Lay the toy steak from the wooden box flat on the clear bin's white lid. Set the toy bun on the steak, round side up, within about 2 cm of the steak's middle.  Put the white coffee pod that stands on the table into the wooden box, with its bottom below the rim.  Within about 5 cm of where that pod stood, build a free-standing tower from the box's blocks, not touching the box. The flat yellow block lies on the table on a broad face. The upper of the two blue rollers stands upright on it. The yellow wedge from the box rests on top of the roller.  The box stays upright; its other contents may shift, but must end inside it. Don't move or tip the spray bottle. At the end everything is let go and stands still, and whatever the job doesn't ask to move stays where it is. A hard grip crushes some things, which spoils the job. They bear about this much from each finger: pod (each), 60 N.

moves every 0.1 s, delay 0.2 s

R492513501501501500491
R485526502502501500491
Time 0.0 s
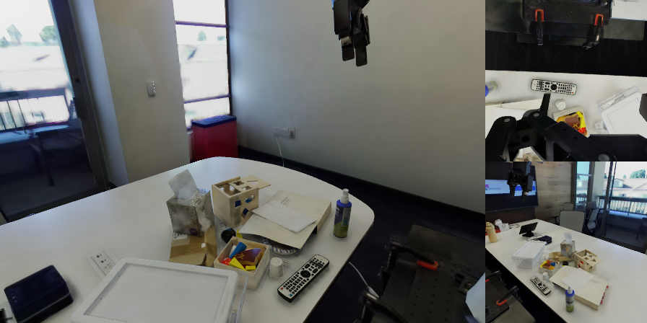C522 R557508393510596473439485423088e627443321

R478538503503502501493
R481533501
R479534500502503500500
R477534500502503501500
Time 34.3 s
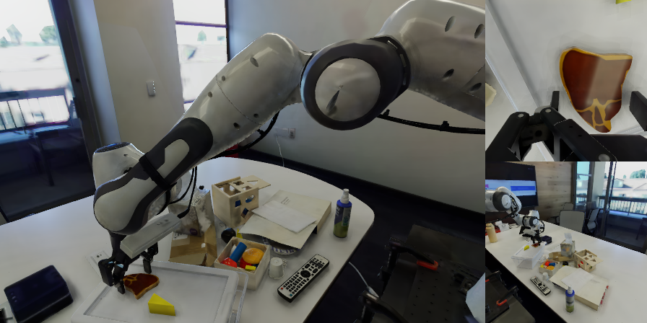C522 R429630376498600496447496415072e534510350

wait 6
R501499500
R502499501
R502499501
R502499501
R502499501
R502499501
R502499501
R502499501
R501499500
hold
hold
hold
hold
hold
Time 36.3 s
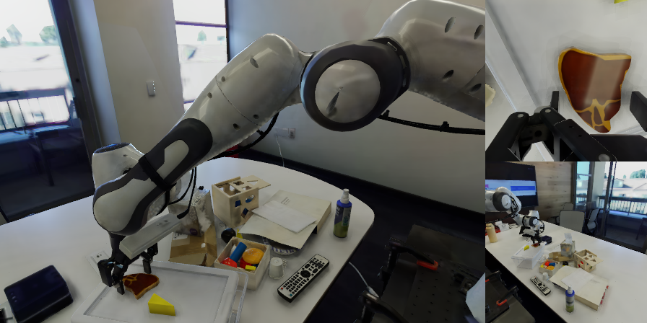C522 R429630376498600496446496416073e534510350

hold
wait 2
R503493500
R505486499
R520475506500500500492
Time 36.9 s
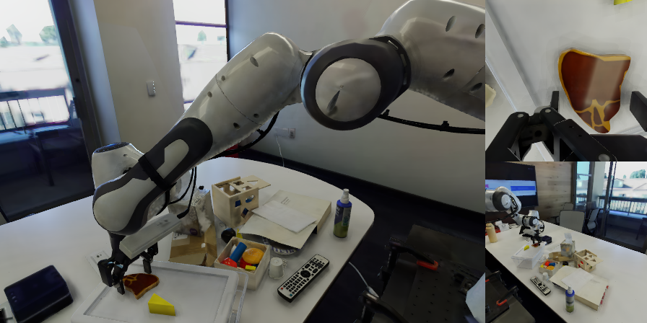C522 R429630376499600496447496416073e534509350

R534466513500501500492
R543469520500501500495
R548475522
R550482523
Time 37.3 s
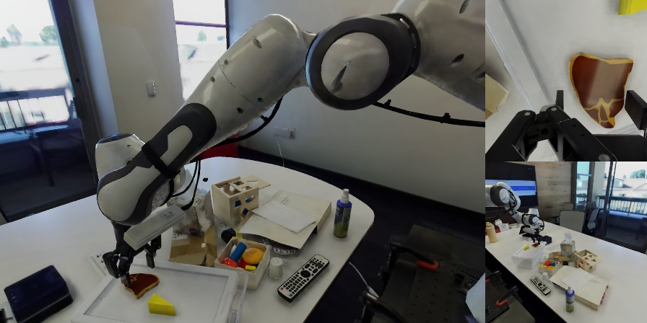C522 R434624378499600497445497416064e536502350

R549491522499499501492
R547497521499499502491
R545500520499499502493
R542503519
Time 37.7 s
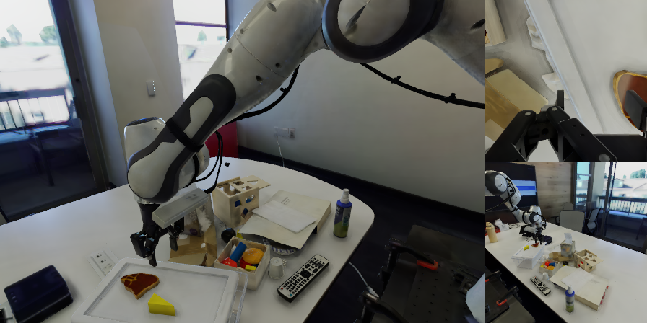C522 R446619385501600498443499418064e541490353

R540505520500498502500
R538507520500499502500
R536510521
R535511521500498503500
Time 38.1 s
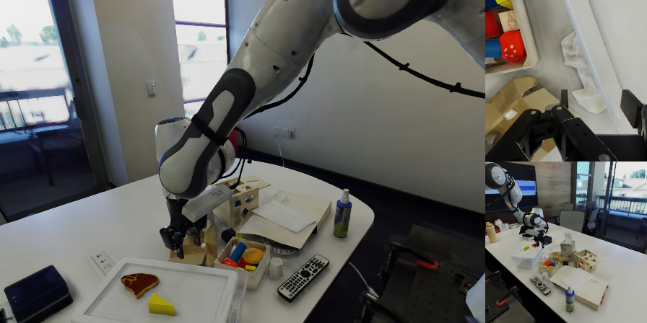C522 R462621393502600498441500419057e546483356

R534512521499498503500
R533513522499498503493
R532513522500498503493
R531513523500499503495
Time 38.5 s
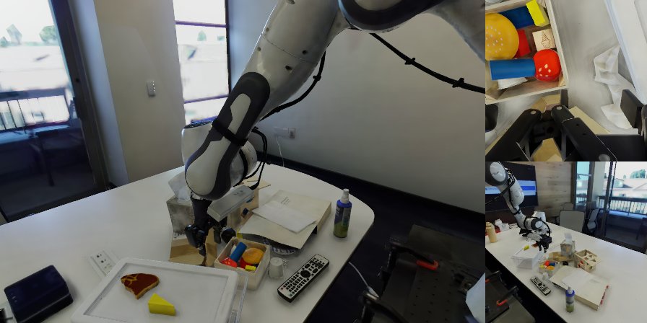C522 R475625400502600499440501420056e549480359

R531513522500499503500
R530513522500498503500
R528512522500498503500
R518508517500498503500
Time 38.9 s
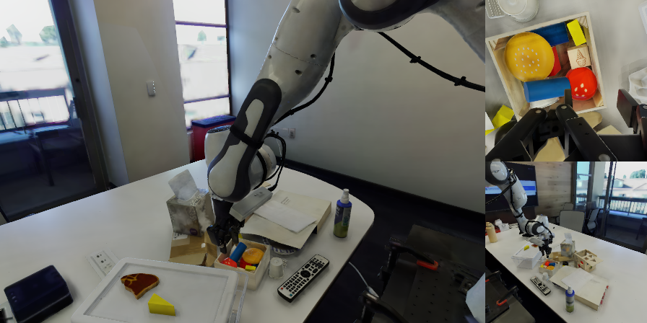C522 R488630407503600499438501421050e552480363

R513506514500498503500
R508505512500497503500
R506505511500497503500
R505505511500497503500
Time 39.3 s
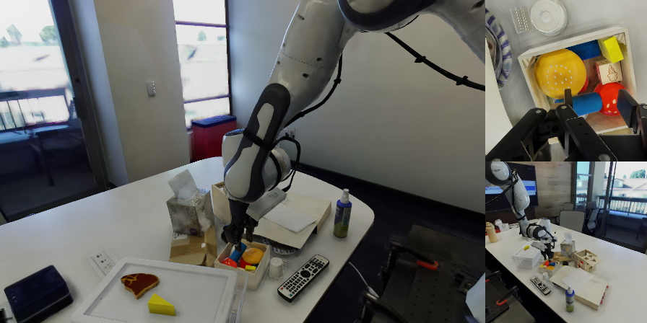C522 R497633412503600499437501422050e554480367

R503505511500497503500
R501504510500497503500
R499504509500497503500
R497504509501497503500
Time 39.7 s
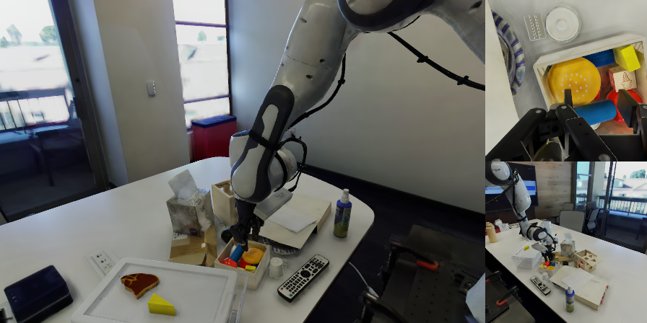C522 R502635415503600499437502422050e555480369

R496504508501497503500
R495504507501497503500
R494504506500497503500
R493504506500497503500
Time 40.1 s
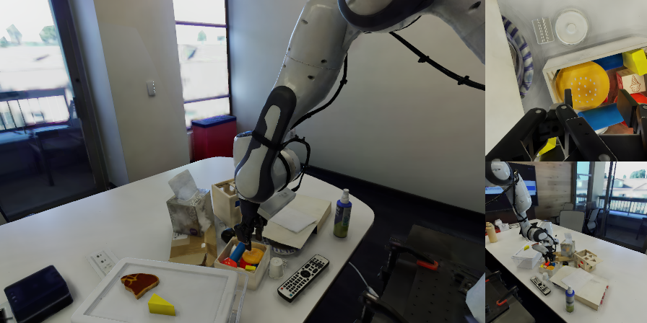C522 R504635416504600500437502423050e556480370

R492503507500497503500
R492503506500497504500
R491503506500497504500
R490503505500497503500
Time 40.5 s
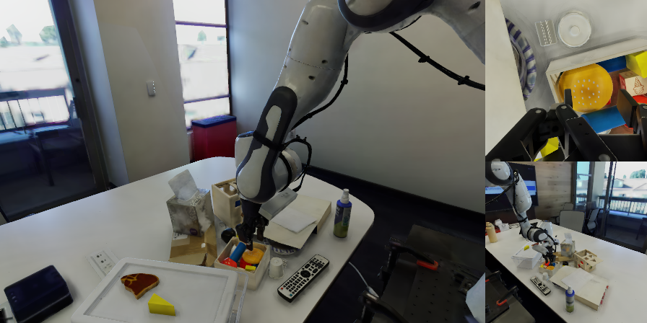C522 R505636416504600500436502423050e556480370

R489503504500497503500
R489503504500496503500
R489503503500497503500
R491503503
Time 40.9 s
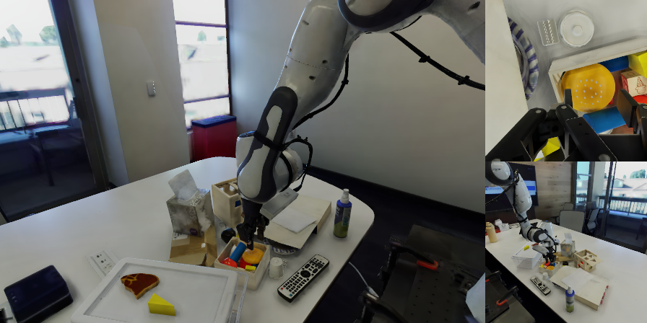C522 R505636417503600500437502422050e556480370

R493504503
R496504503
R498504502
R499503501
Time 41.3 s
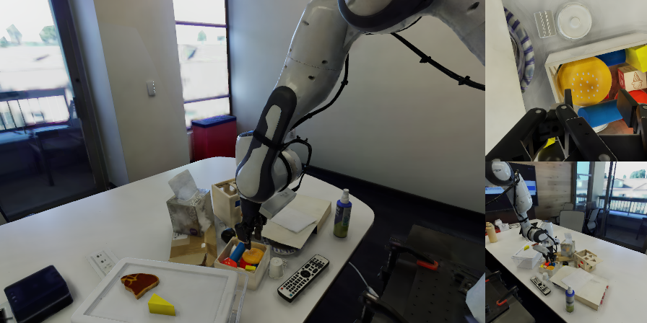C522 R503636417501600500439500421050e556480371

hold
hold
hold
hold
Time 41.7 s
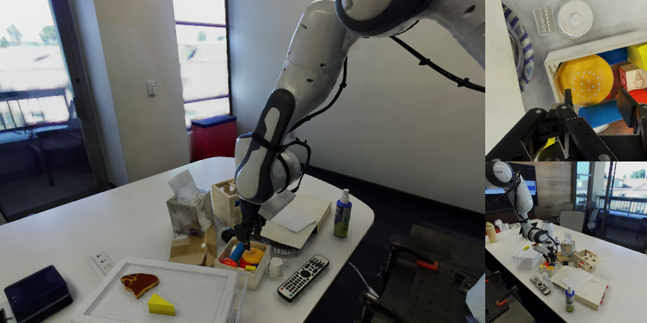C522 R503637418501600500439500421050e556481372

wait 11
R501502499
R501506499
R501510499
R501513499
R501516499
R500518500
R499519500
R498519501
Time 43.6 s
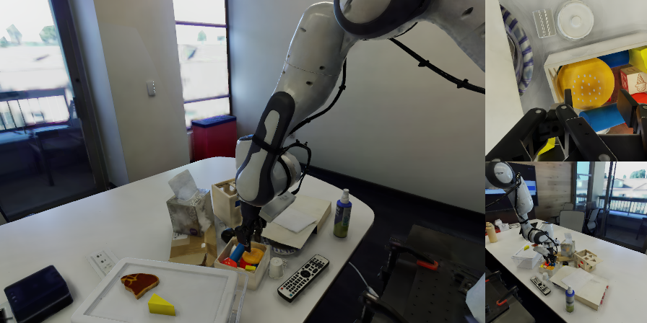C522 R503639417501600500439500421050e555482372

R497517502
R496516502
R496513503
R496511503
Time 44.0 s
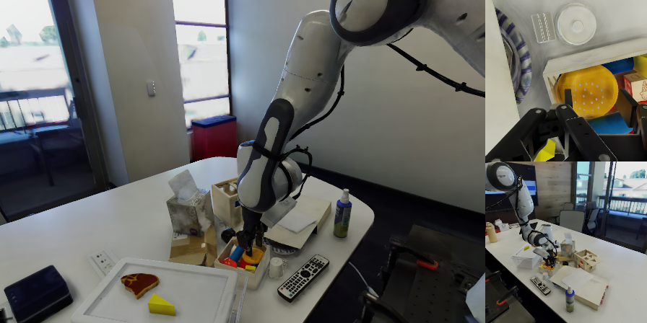C522 R504642417501600500439501421050e554484373

R496510502
R496509502
R496508502
R496507502
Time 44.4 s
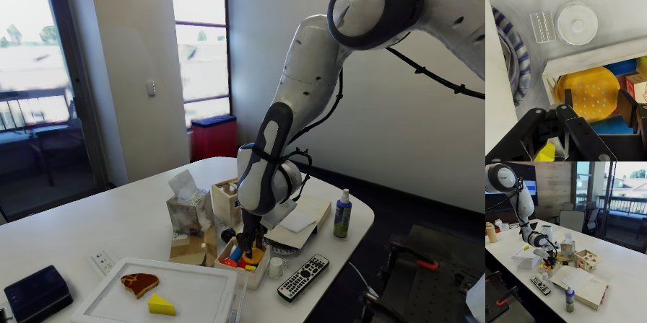C522 R504644417501600500439501421050e554486373

R496506502
R497506502
R497506498
R497505495
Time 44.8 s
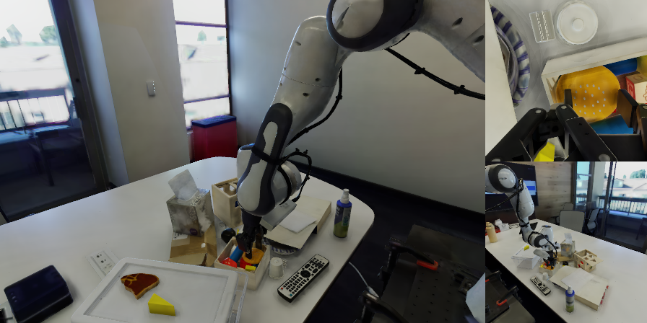C522 R504644417501600500439501421050e553487373

R497503492
R497500490
R497500487
R498501484
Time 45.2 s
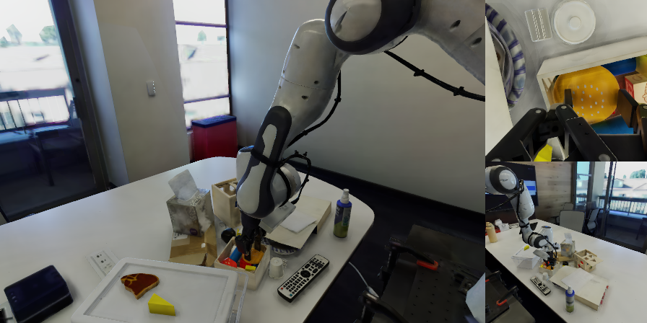C522 R503646416500600500439500421050e553488373

R499501482
R500501481
R502501482
R504501484
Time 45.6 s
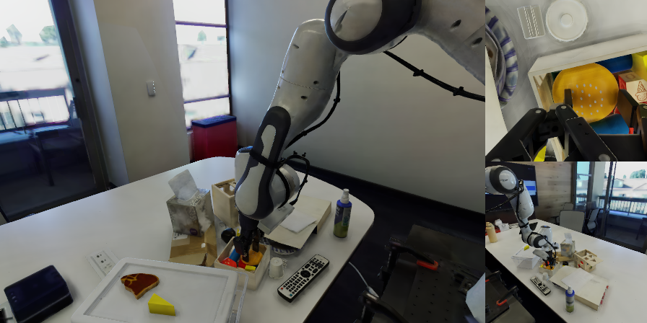C522 R501645415500600500440500420050e552488373

R505501486
R506501487
R507497487
R507493487
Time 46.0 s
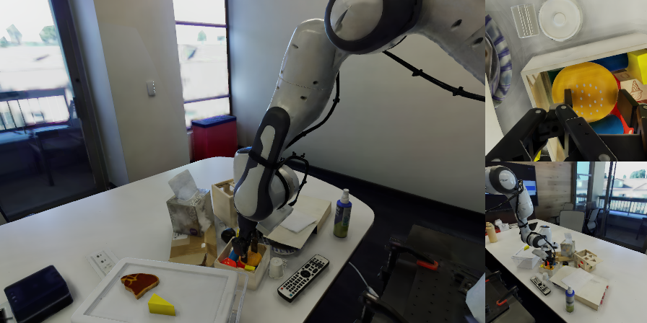C522 R500645414499600500440500420050e552488372

R506494490499506498515
R506494494499511498515
R506494496500512498513
R506494499500513498518
R505494502500514497515
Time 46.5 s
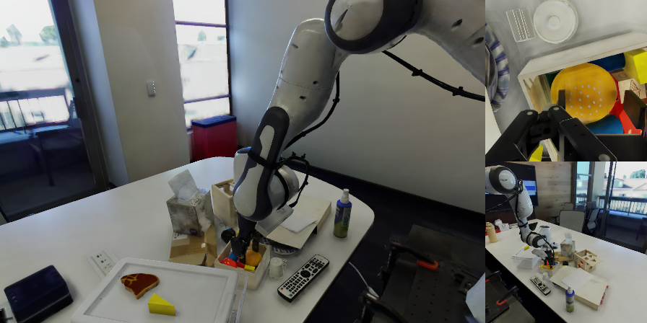C522 R500645413499600500436499424063e552487372

R505494502500512497513
R505495502501509497500
R504495500500506497500
R504495500500505497500
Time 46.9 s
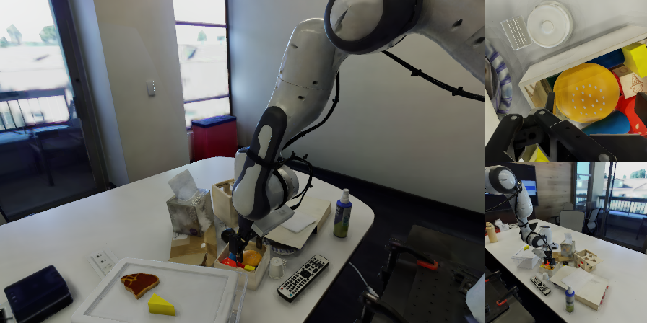C522 R500645414499600500427499432080e552487371

R504495500500504497500
R504496500500503497500
R504496499500503497500
R504496498500502497500
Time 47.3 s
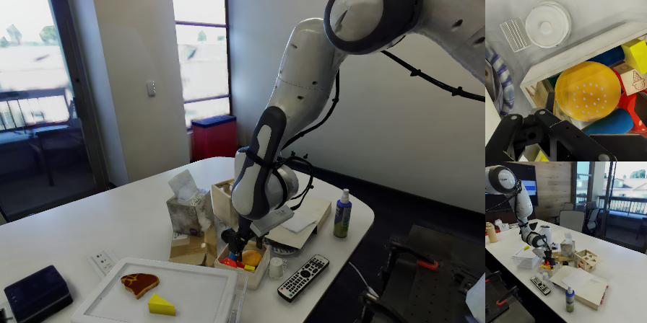C522 R500645415499600500425499434080e551487371

R503496498
R502496498
R501496499
R501496500
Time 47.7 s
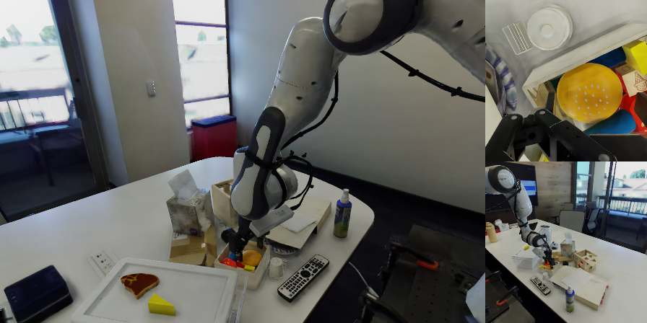C522 R501645415501600501424501436080e551487370

R502497500
R502498500
hold
R502500499
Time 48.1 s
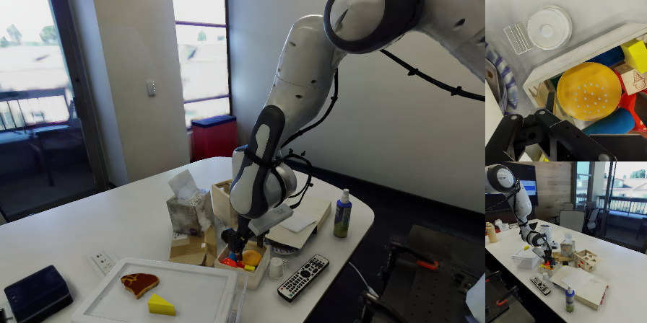C522 R501644415501600501423501436080e550487369

R502500499
R502500499
hold
hold
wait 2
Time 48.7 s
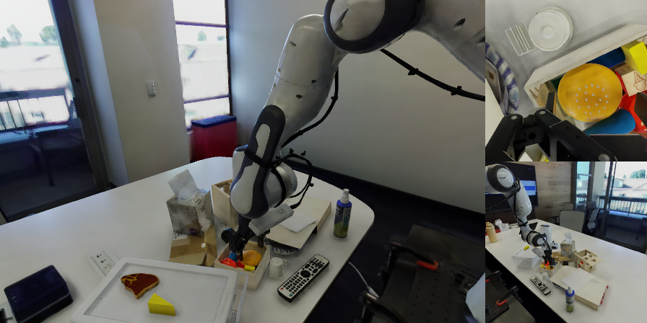C522 R501644415502600500423501436080e551487369

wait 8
R498502500500502501500
R498504501500504501500
R498505502500507501500
R498506502500509501500
R497509502500508500500
R497512501500506500500
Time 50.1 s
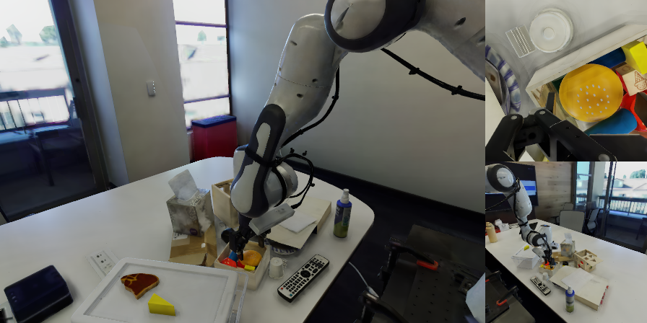C522 R502644415501600500422501438080e551486369

R497514501500504500500
R497515502
R496514502
R494514503
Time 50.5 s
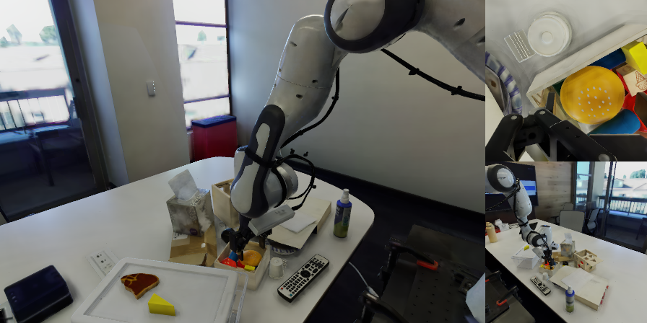C522 R502645414501600499419501441080e551487370

R493514504
R493514504
R494514504
R494514504
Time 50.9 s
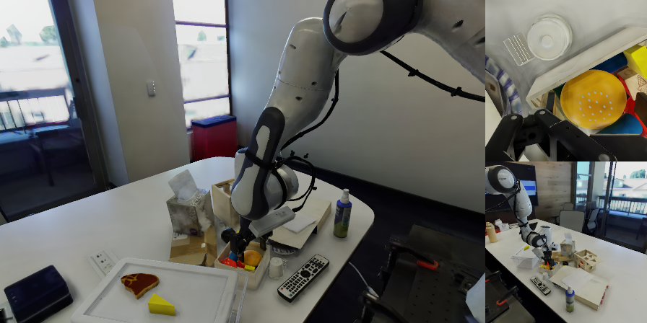C522 R503646414502600499419501441080e550487370

R494513504
R494512504
R494511505
R494510505
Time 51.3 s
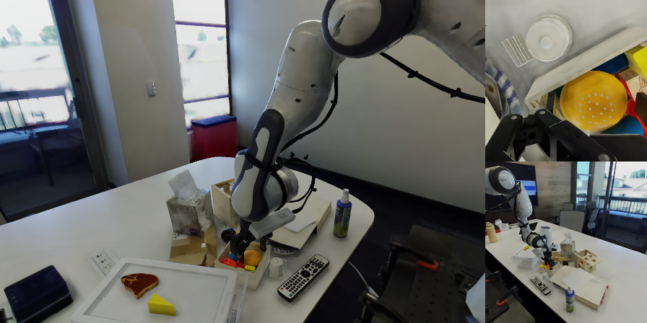C522 R503647414502600499419501441080e550488370

R494509504
R495507503
R497504502
R498501501
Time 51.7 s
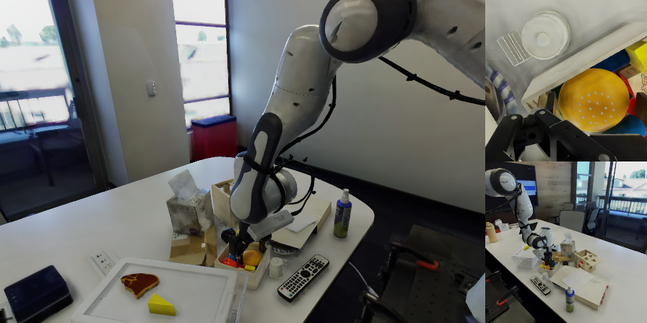C522 R502649415501600499418501442080e549490370

hold
R500497499
R501498499
R501498499
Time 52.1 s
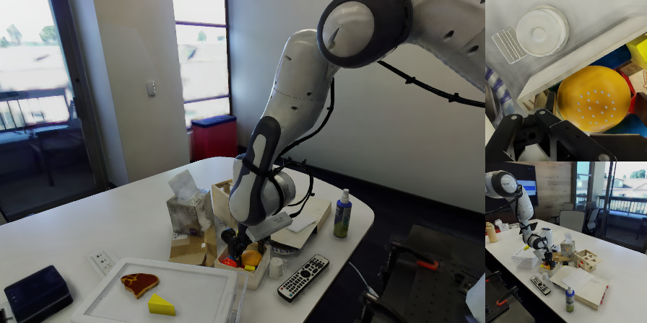C522 R501650415501600500418501443080e549492371

R501498499
R501498499
R501498499
R501498499
R501498499
R501498499
R501498499
R501498499
R501498499
R502498498
R502498498
R502499498
R502499498
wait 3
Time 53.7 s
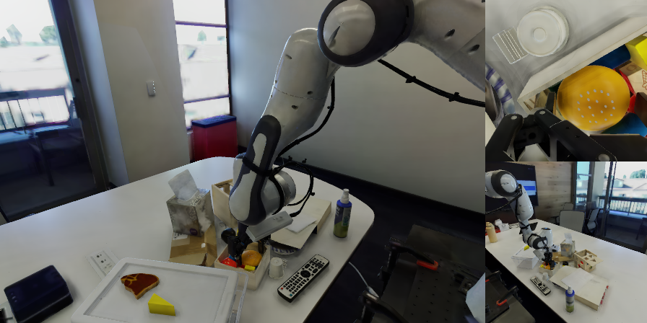C522 R501650415501600500418500443080e549491371

hold
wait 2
R500500501500500500460
R500500501500500500460
R500500501500500500460
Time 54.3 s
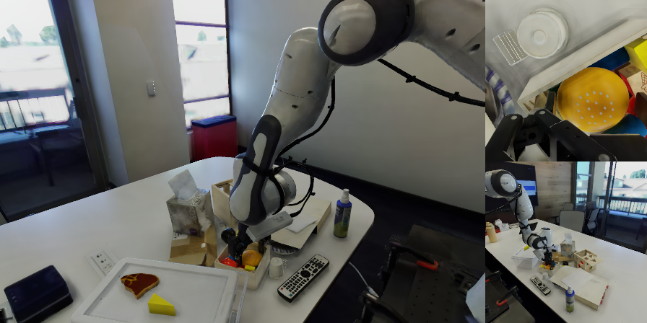C522 R501649415501600500418501443080e549491371

R500501501500500500460
R500501501500500500460
R500501501500500500460
hold
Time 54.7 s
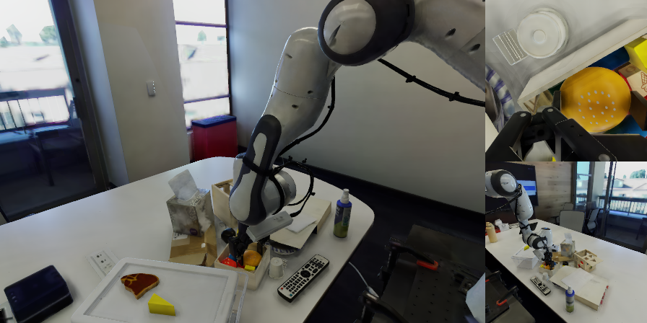C522 R501649415501600500418501443070e549491370

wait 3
R502493499
R505485497
R498465491
R492447485500498500490
R476438477
R465435471500496499490
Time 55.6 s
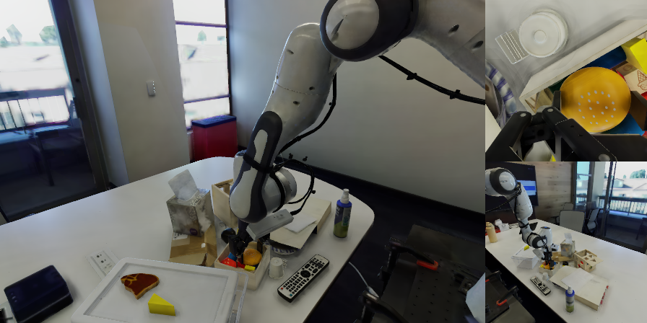C522 R500646415500600500418500443069e550488369

R462446469500497499490
R464458472501497498490
R468469477501498498490
R479482488501498498490
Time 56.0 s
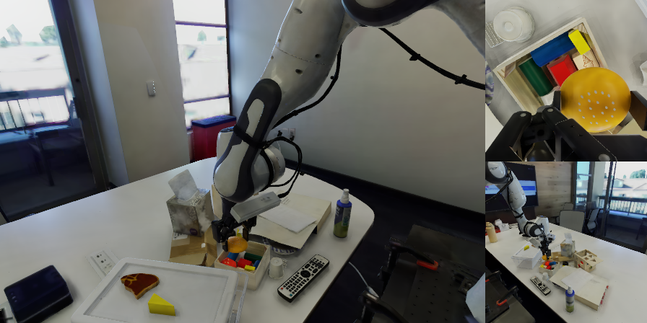C522 R489628407499600499420498439069e552478361

R476487490501498498490
R472490490501498498490
R464489487501498498490
R469492490502498498490
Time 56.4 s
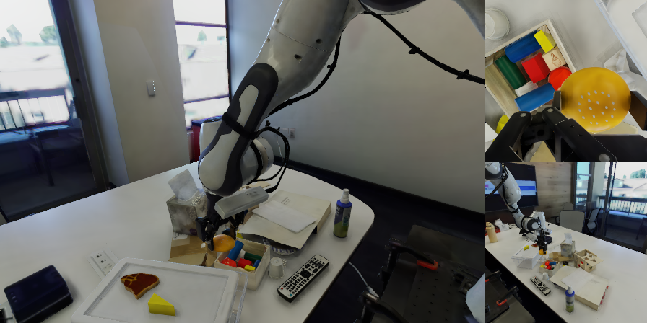C522 R481622400499600499422498437069e551475356

R466496489502498498490
R463501488502498498490
R458504487502498498490
R465507491502499498490
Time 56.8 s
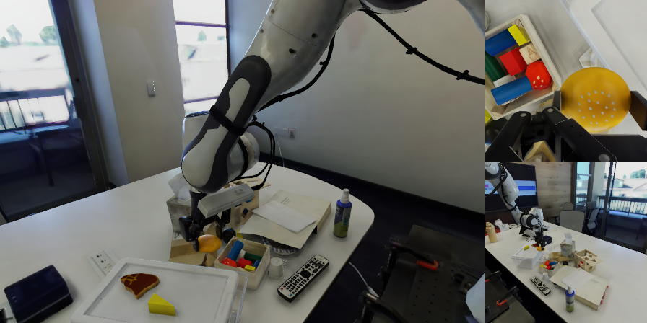C522 R471618394499600498424498436069e550475353

R463508490502498498490
R461509489502498498490
R456508487502498498490
R463507490502499498490
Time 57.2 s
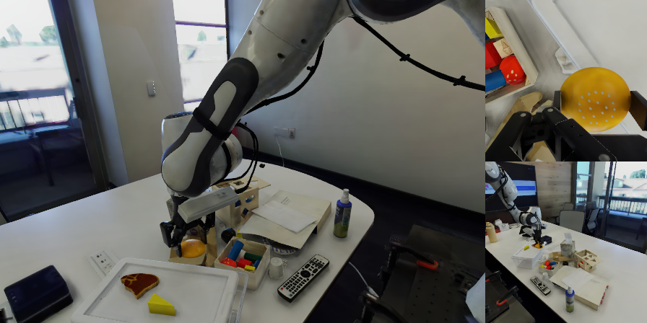C522 R462617389499600498425498434069e546479350

R461508489502498498490
R459508488502498498490
R456508487502498499490
R462508490
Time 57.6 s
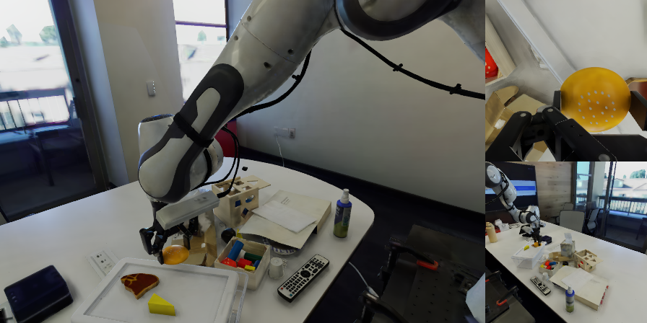C522 R453617384499600498426498432069e543483348

R466510492502499499490
R470510494
R473510495502499498490
R475509496
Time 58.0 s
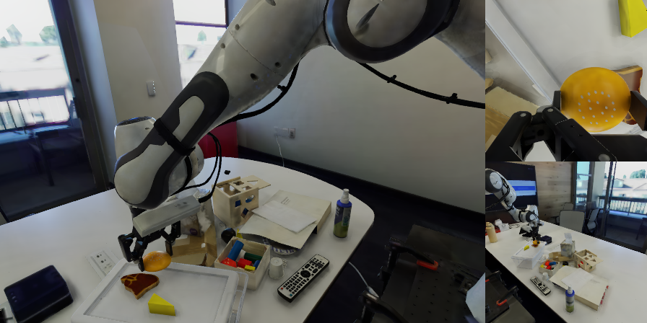C522 R442617378499600498428498431069e539489346

R478509497
R481509499
R484508500
R486508500
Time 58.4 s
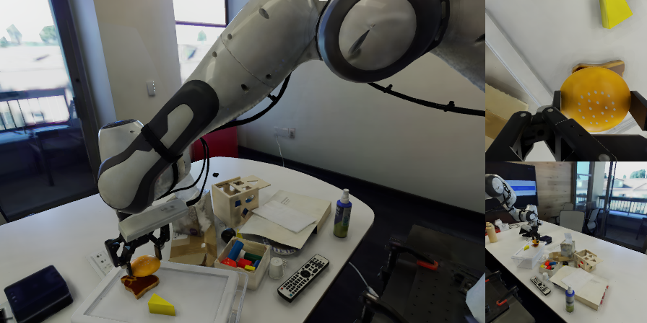C522 R436618376500600498429498430069e537494345

R489507501
R490507501
R491507501502500499490
R492506501
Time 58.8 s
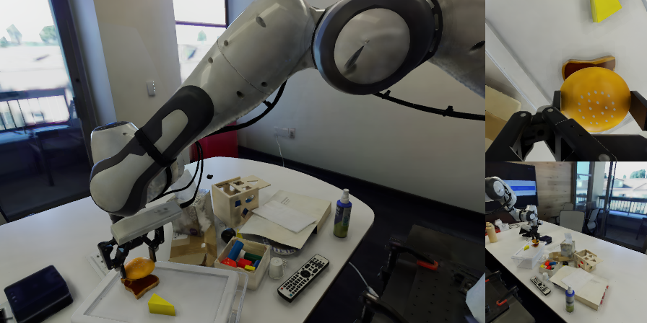C522 R433618375500600498429498430069e536497345

R493506501
R494506501
R495506502
R496506502
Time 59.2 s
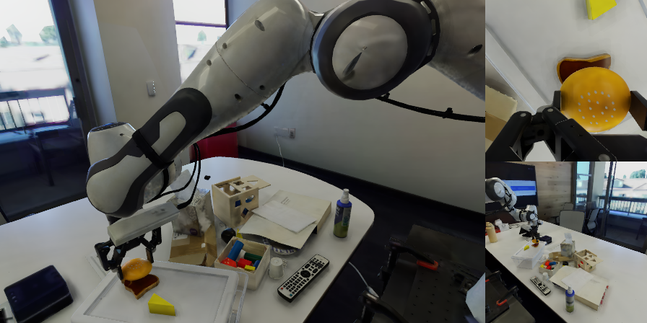C522 R432619374499600498429498429069e535499345

R496506503
R497506503
R497505502
R498504501
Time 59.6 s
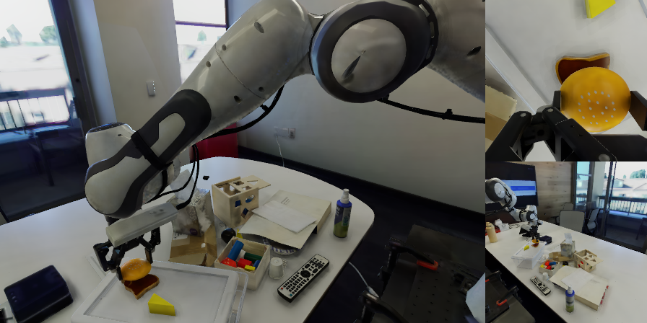C522 R432619374500600499429499429069e535500345

R498502501
hold
hold
hold
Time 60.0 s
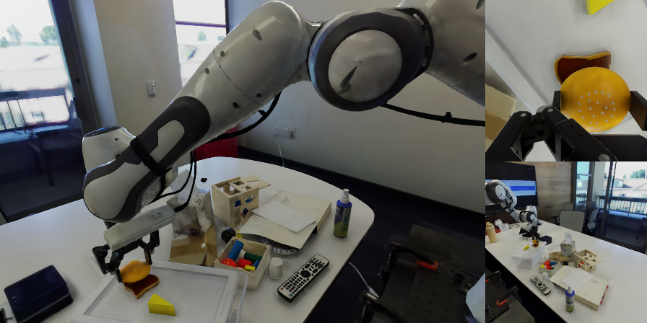C522 R431620375501600500429501430069e534502345

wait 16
R502504500
R502508499
R502511500
R501512500
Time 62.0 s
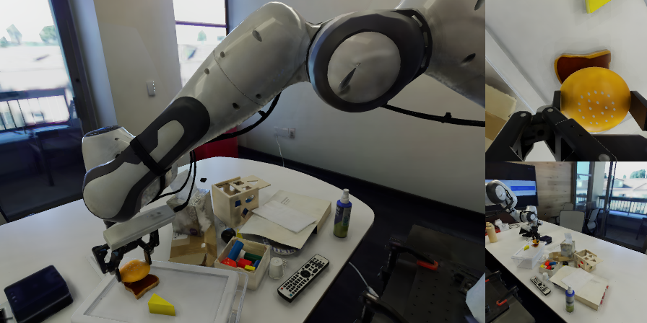C522 R431620375501600500429500430069e534502345

R499512501
R497511501
R496510501
R495510502
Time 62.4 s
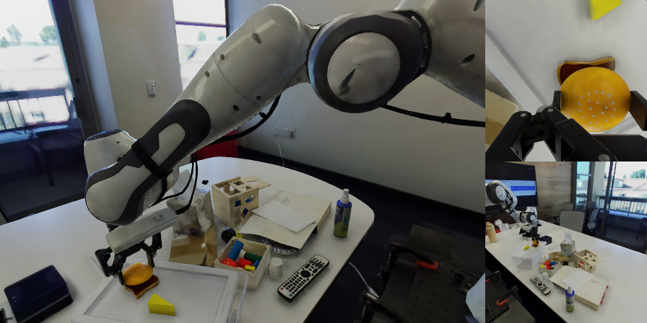C522 R432622374502600499429501430069e534502345

R494510502
R494510502
R493510502
R493509502
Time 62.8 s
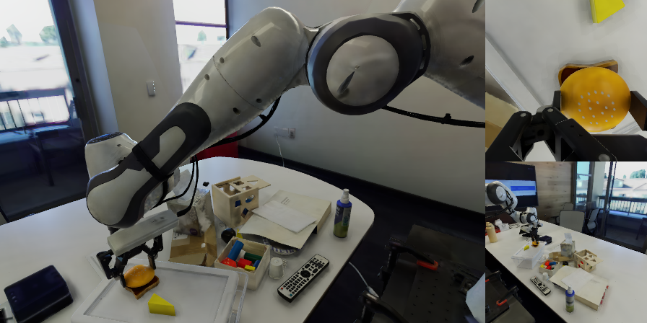C522 R433624374503600499429501430069e534503345

R492508503501499503490
R492507503501499503490
R492506503501499503490
R492506503
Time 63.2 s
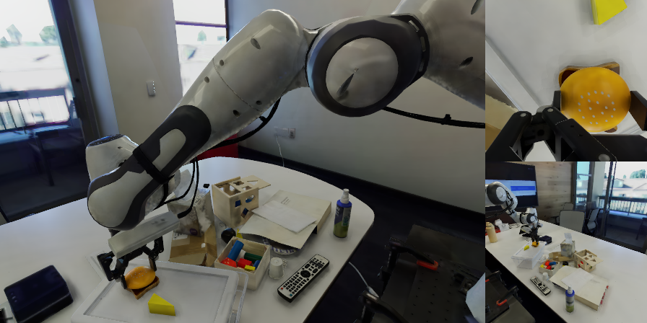C522 R433625374503600499429501430069e534503345

R492506503
R494506502501499502515
R495504501500499501515
R496502501500499501515
